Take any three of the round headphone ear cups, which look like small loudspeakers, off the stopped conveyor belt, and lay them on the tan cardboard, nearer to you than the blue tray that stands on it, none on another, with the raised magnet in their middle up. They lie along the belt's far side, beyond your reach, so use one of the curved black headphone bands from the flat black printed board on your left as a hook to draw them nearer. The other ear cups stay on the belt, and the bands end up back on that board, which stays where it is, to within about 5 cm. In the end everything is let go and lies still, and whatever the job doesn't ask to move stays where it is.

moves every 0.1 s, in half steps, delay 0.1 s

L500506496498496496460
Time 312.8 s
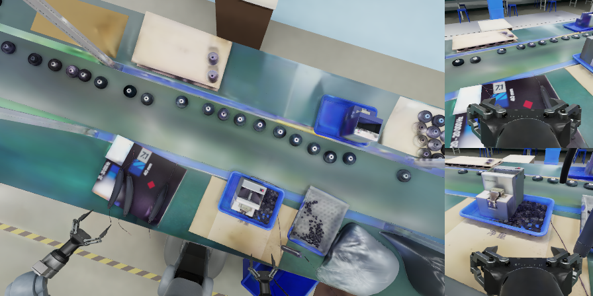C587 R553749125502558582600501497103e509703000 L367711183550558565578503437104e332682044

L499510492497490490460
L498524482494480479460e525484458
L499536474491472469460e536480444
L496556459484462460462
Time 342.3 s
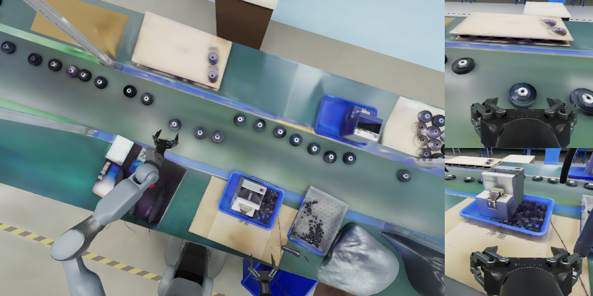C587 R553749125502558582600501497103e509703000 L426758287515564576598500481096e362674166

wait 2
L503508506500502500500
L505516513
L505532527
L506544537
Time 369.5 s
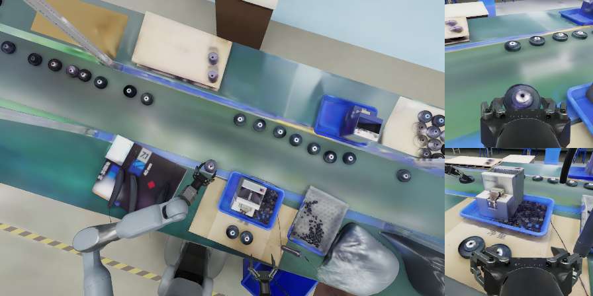C587 R553749125502558582600501497103e509703000 L486754238546564561580501439074e366694162

L491488362498530500490
L487496362498530500490
L487496364500530500490
L484502366498532500490
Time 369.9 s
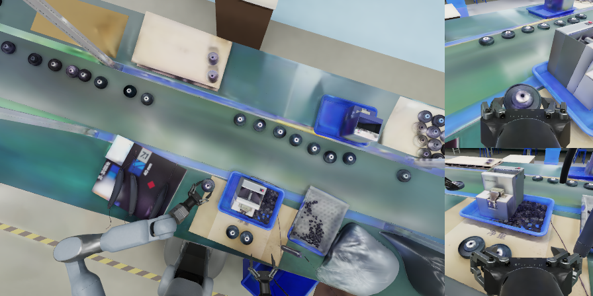C587 R553749125502558582600501497103e509703000 L483752212557565551566501425074e352690154

L488502366498534498490
L484506370498532500490e449486452
L482508367498532500490e453488453
L492508370498532500490
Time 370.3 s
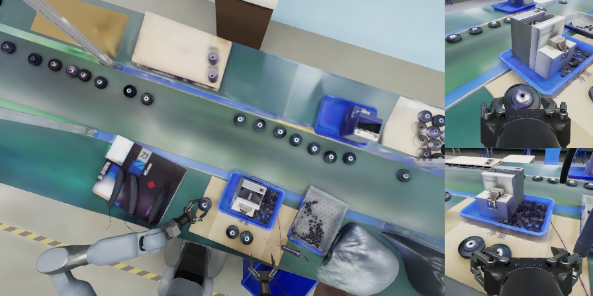C587 R553749125502558582600501497103e509703000 L478753182568565535544502410074e340685145

L500514373498532500490
L532524389498532500490
L556536408498530500490
L576542430498526500490
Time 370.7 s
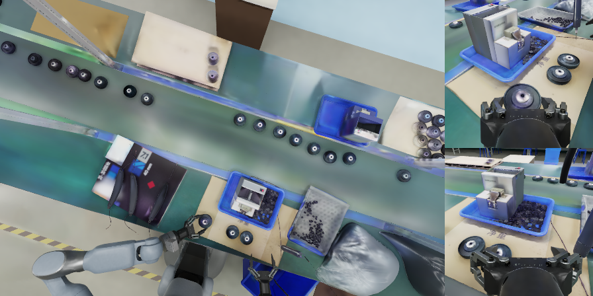C587 R553749125502558582600501497103e509703000 L482757159574565518523501403074e338686142

L576550448498520502490
L560550468500514500490e555554526
L536554482500506500490e539542510
L517546494
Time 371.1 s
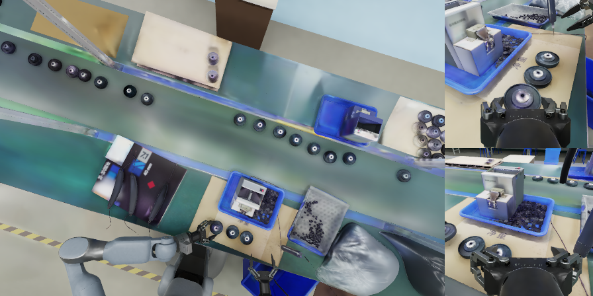C587 R553749125502558582600501497103e509703000 L495766149576565508510501400074e349696149

L511532495
L502518500500500502521
L502506498500500500521
L500504498500500502518
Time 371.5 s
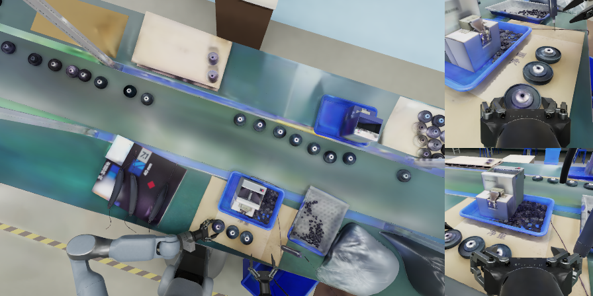C587 R553749125502558582600501497103e509703000 L497771149576565508510501400081e352699150

L500502498500500500506
hold
hold
hold
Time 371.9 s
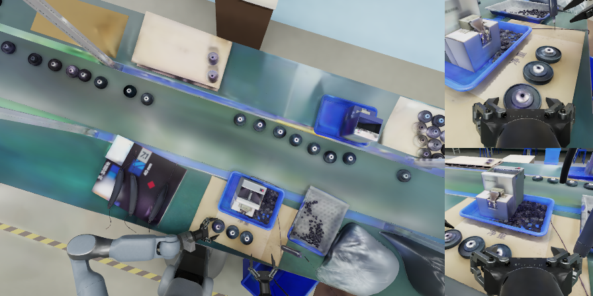C587 R553749125502558582600501497103e509703000 L497771149576565508510501400093e352699150

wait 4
L494488499
L486478498
L472446497
L462420498
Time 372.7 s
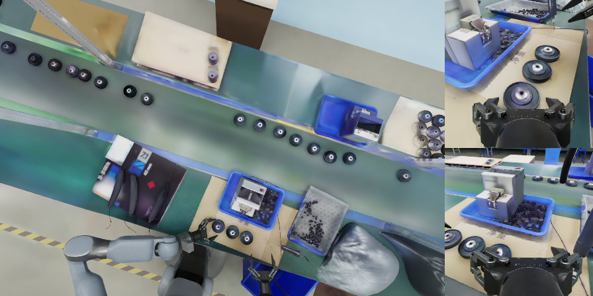C587 R553749125502558582600501497103e509703000 L494769148575565508510501400093e349696149

L460406496
L459406491
L471430493
L484452496
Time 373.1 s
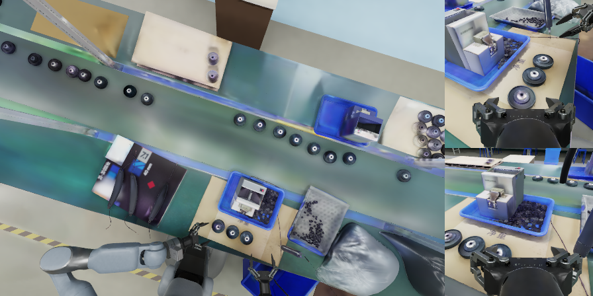C587 R553749125502558582600501497103e509703000 L485753148575565508510501401093e340686144

L496476498
L502490502e499488506
L502496500e503492506
hold
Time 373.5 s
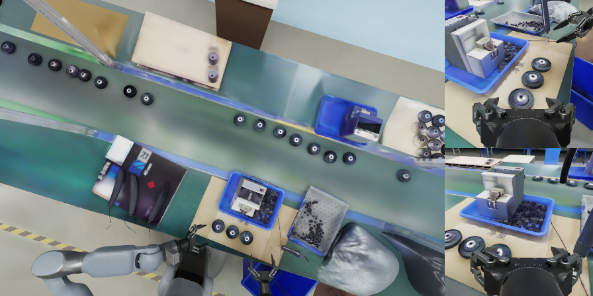C587 R553749125502558582600501497103e509703000 L484749147576565508510501400093e337683143

L502496500
L502496500
hold
hold
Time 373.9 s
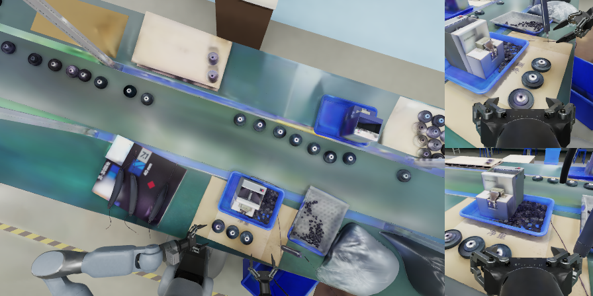C587 R553749125502558582600501497103e509703000 L484749147576565508510501400093e337683143

hold
hold
hold
hold
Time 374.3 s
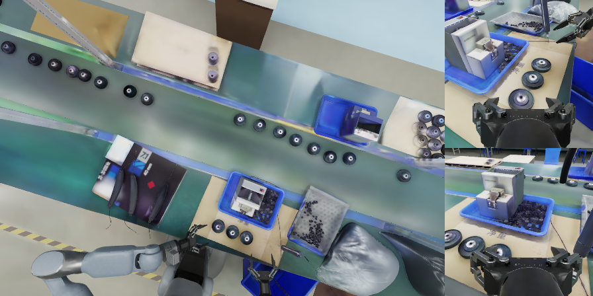C587 R553749125502558582600501497103e509703000 L484749147576565508510501400093e337683143

hold
hold
hold
hold
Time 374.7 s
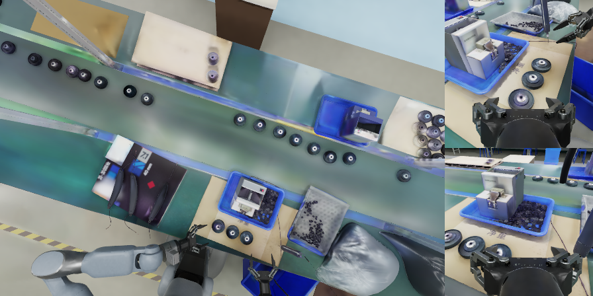C587 R553749125502558582600501497103e509703000 L484749147576565508510501400093e337683143

done
